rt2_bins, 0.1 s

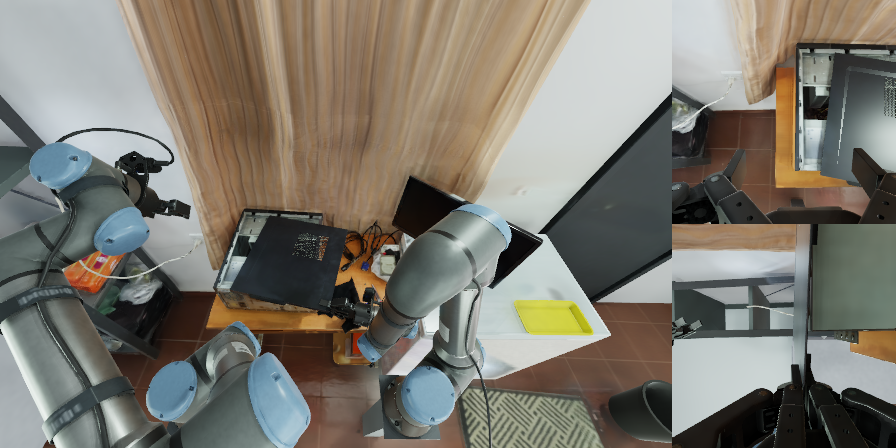R 282 -40 195, 24 97 4, -1 4 -100, 4. L 373 375 532, 46 0 -89, 1 -100 0, 88. Camera -108 -61 1075, 65 -2 -76, 1 -100 3

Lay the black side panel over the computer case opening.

0 135 137 132 131 128 138 255 128 128 128 128 128 128 0
